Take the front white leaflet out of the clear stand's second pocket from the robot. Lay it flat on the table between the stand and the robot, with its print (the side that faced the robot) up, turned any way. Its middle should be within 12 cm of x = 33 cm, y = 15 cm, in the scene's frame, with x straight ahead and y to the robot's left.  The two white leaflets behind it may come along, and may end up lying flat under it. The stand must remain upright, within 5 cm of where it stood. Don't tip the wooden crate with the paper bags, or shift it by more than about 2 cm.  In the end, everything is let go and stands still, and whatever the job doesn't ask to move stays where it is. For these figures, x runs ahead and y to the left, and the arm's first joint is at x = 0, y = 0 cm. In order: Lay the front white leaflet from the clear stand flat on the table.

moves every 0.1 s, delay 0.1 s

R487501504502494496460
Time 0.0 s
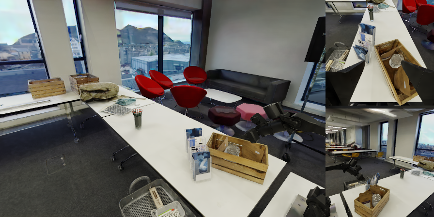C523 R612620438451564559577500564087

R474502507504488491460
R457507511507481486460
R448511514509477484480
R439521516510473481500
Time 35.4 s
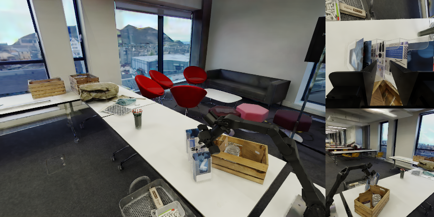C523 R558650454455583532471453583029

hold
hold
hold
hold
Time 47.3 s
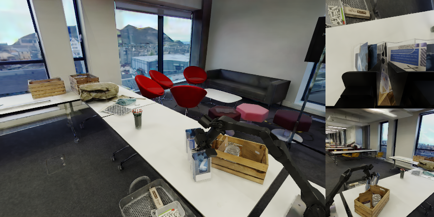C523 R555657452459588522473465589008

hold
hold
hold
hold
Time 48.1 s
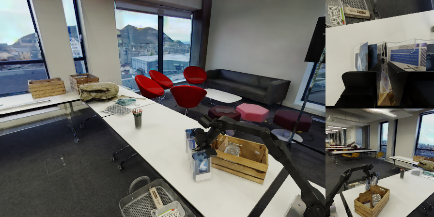C523 R555657452459588522473465589008

hold
hold
hold
hold
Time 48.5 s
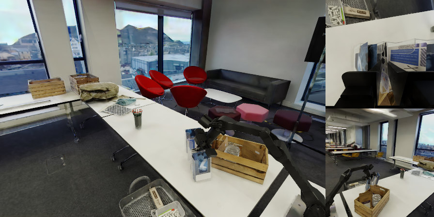C523 R555657452459588522473465589008

hold
hold
hold
hold
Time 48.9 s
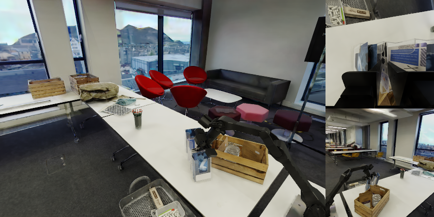C523 R555657452459588522473465589008

hold
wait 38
R500494499
R501488498
R500489498
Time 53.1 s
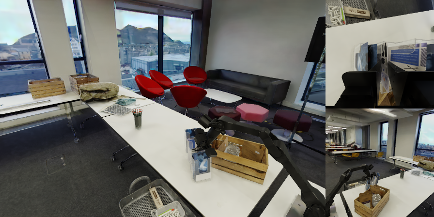C523 R555657452460589522473465590008

R500486498503500502500
R499481498505499503500
R500478498505500502500
R500483499503500502500
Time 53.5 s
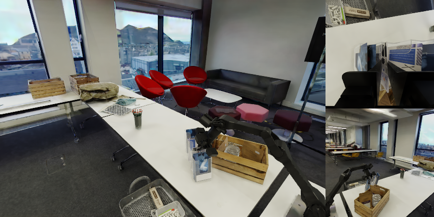C523 R556654451460588524473463589008

R499483498503499502500
R500481498504499502500
R499476498506500503500
R499479498505500503500
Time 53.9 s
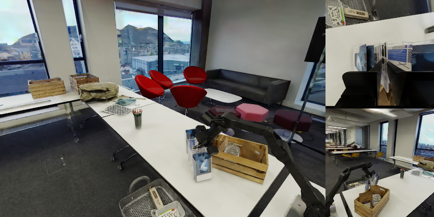C523 R556649451459587527473460587007

R500481498504500503500
R500480498505500503500
R500478498505500503500
R500481499504500502500
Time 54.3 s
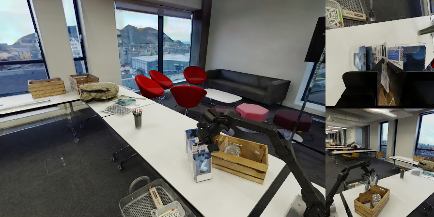C523 R556644450457584532474454585007

R500481498504499502500
R500478497505499503500
R501478496505500503500
R501484498504500502505
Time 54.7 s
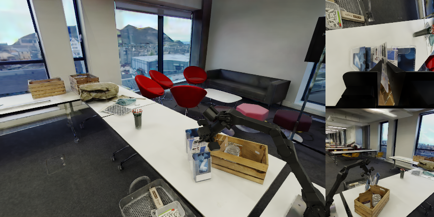C523 R556638449456582536474450582006

R500491499
R500494500
R500494500
R500495500
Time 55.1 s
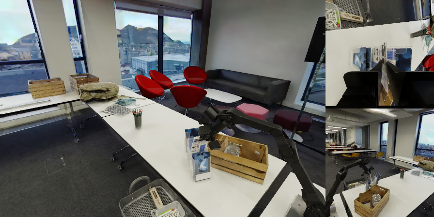C523 R556636449455581538474448581005

R500494500
R500495500
R500496500
R500498499
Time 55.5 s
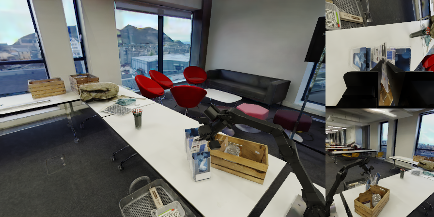C523 R556635449455581538474447581005

hold
R500501500499500500505
R501493497501500500500
R502484493504500501500
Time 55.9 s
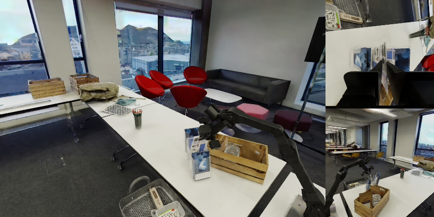C523 R556635449454580538475447581005

R503480489504500501504
R504481487
R505484483
R506482480500500500504
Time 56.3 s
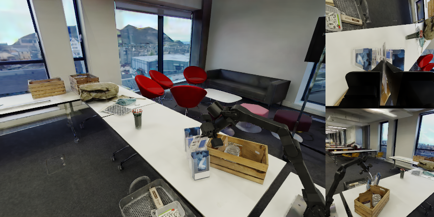C523 R557627445453578541474443578001

R507479474
R508478469501500501500
R514482467498506505500
R521488468495512510500
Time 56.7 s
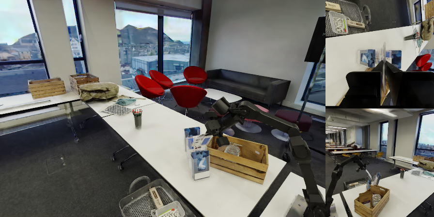C523 R561619434452577543476442578001

R527499469489519515500
R530507469486524518500
R533518470483528521500
R535526472482529523500
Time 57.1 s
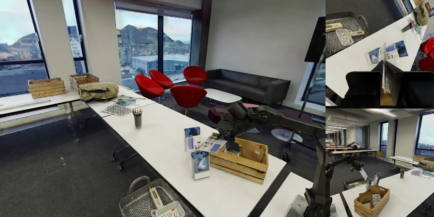C523 R572618422449573546512453587002

R536535475480530525500
R536540477478531527500
R534546480477531528500
R533549482476531528500
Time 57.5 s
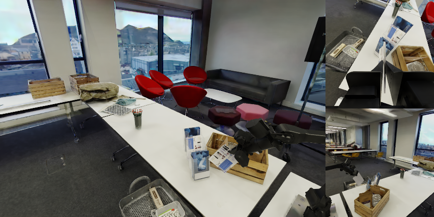C523 R587632412446568550560490579001

R529550486475530528500
R526551489475530528500
R521550491476528528500
R517549493476527527500
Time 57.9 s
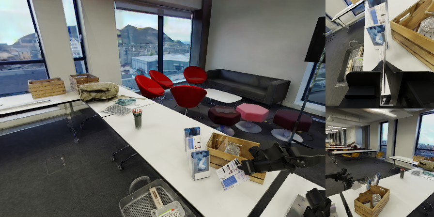C523 R598651406442563552582539543001

R511544497477525525500
R507540498479523524500
R503534500481519521500
R501531501483517519500
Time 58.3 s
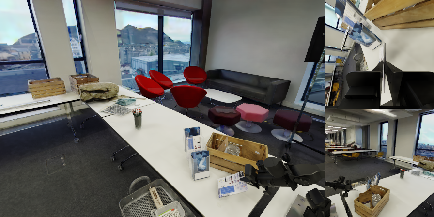C523 R603668405440559555569572498001

R505525499490510511500
R510522496497503503500
R510518496
R509517497499500498504
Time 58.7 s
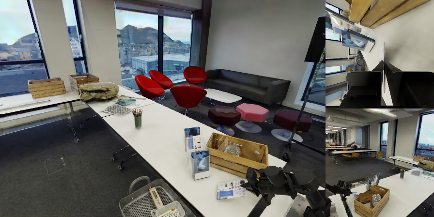C523 R605677405439557556558579482000

R507517498497500495518
R506519497497500491517
R503517498496500488511
R501514499495500487500
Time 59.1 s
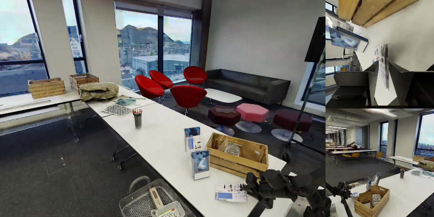C523 R608684404445563554565574480019

R502513499495500487500
R502513498496500487500
R501507499497499492500
R501503500
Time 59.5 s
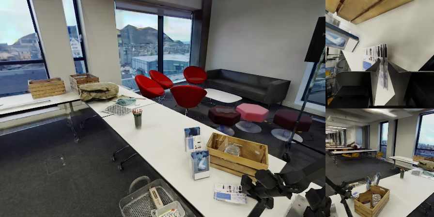C523 R608688404456575550576560476017

hold
hold
R505500497499500498508
R511499496498500495508
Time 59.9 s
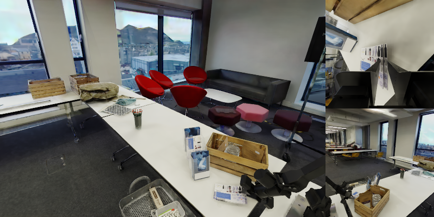C523 R609688404458576549577559475019

R515498495498500494500
R514496494499500494500
R512488495499500496500
R509480497499500497500
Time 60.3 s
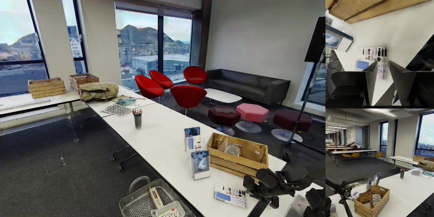C523 R614687402463580548581552475025

R505471498
R503465499
R502477499
R501493499
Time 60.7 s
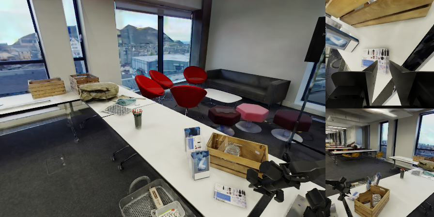C523 R615676402465581548582551474025

hold
hold
hold
hold
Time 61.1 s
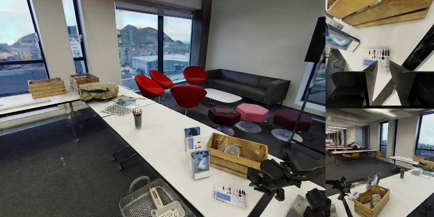C523 R615674402465581548582551474025

hold
hold
hold
hold
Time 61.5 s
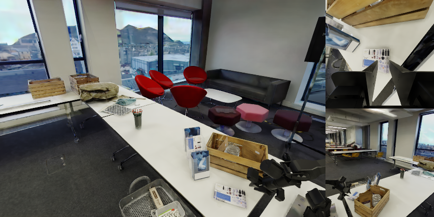C523 R615675402465581547582551474025

hold
hold
hold
hold
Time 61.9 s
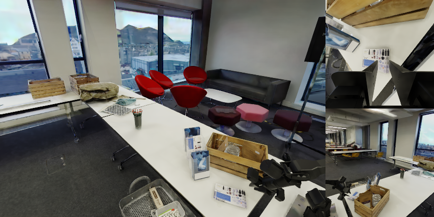C523 R616675402465581547582551474025

hold
hold
hold
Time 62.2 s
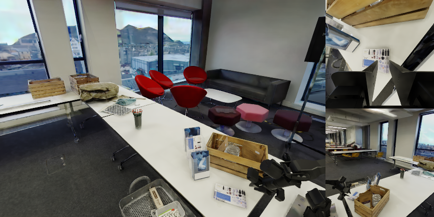C523 R616675402465581547582551474025

hold
hold
hold
hold
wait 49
done
